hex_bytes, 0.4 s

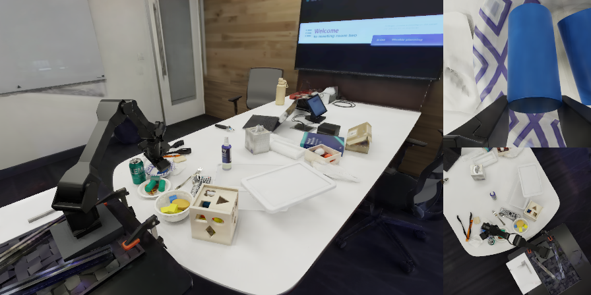R -353 570 976, -23 88 42, 69 45 -56, 26. Camera 638, -1 45 90, 100 2 0

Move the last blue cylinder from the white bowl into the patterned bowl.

7F780A81C7F77F78028C9
